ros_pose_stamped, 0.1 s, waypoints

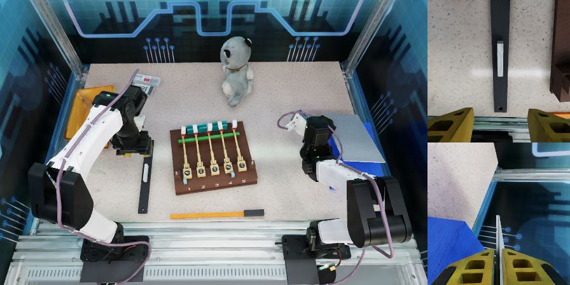R 370 -362 148, 81 -49 -33, 26 -21 94, 3. L 250 238 156, -1 1 -100, 1 -100 -1, 41. Camera -173 7 956, 50 0 -87, -1 -100 0
right_pose: {position: {x: 0.3699, y: -0.3621, z: 0.1481}, orientation: {x: 0.720, y: 0.383, z: 0.297, w: 0.497}}
right_gripper: {position: 0.0032}
left_pose: {position: {x: 0.2500, y: 0.2380, z: 0.1562}, orientation: {x: -1.000, y: -0.003, z: 0.003, w: 0.004}}
left_gripper: {position: 0.0411}

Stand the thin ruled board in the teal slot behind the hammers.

right_pose: {position: {x: 0.3759, y: -0.3031, z: 0.1544}, orientation: {x: 0.732, y: 0.481, z: 0.316, w: 0.365}}
right_gripper: {position: 0.0000}
left_pose: {position: {x: 0.2495, y: 0.2373, z: 0.1566}, orientation: {x: -1.000, y: -0.004, z: 0.006, w: 0.006}}
left_gripper: {position: 0.0419}
